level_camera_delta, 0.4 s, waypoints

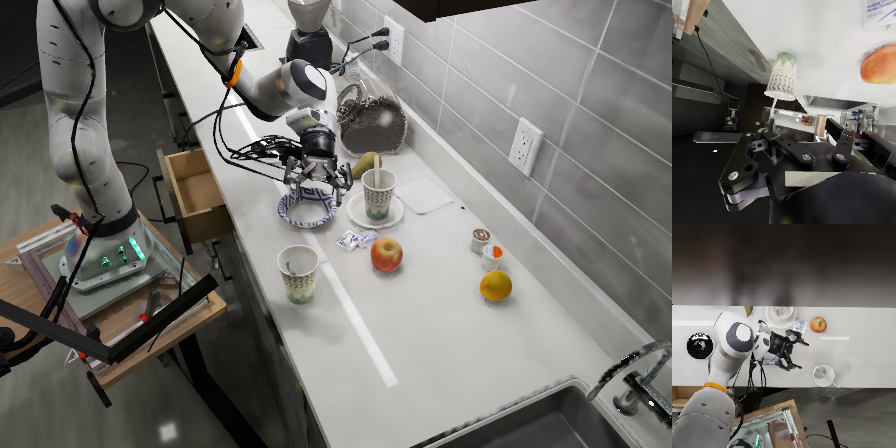R -39 705 814, 1 36 -93, 98 20 9, 88. Camera 876, 0 68 73, 100 0 0

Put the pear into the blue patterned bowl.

R538491596518441523499
